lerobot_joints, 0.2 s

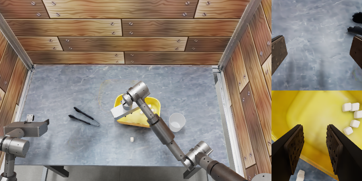R joints 149 -120 -93 -72 0 107 12, 447 14 93, 23 5 -97, 46 -88 7, 27. L joints 93 113 -87 -137 7 94 -11, 373 437 146, 59 -1 -81, 0 -100 1, 78. Camera -34 -44 1188, 49 1 -87, 1 -100 -1
{"right_j1.pos": 148.7, "right_j2.pos": -120.2, "right_j3.pos": -93.1, "right_j4.pos": -72.2, "right_j5.pos": -0.2, "right_j6.pos": 107.0, "right_j7.pos": 12.0, "right_grip.pos": 35, "left_j1.pos": 93.0, "left_j2.pos": 113.3, "left_j3.pos": -86.7, "left_j4.pos": -137.2, "left_j5.pos": 7.3, "left_j6.pos": 94.1, "left_j7.pos": -11.0, "left_grip.pos": 100}

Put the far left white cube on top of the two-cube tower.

{"right_j1.pos": 155.3, "right_j2.pos": -122.7, "right_j3.pos": -87.8, "right_j4.pos": -59.2, "right_j5.pos": -8.6, "right_j6.pos": 98.6, "right_j7.pos": 33.6, "right_grip.pos": 33, "left_j1.pos": 93.2, "left_j2.pos": 113.2, "left_j3.pos": -87.2, "left_j4.pos": -137.1, "left_j5.pos": 6.8, "left_j6.pos": 93.8, "left_j7.pos": -10.7, "left_grip.pos": 100}
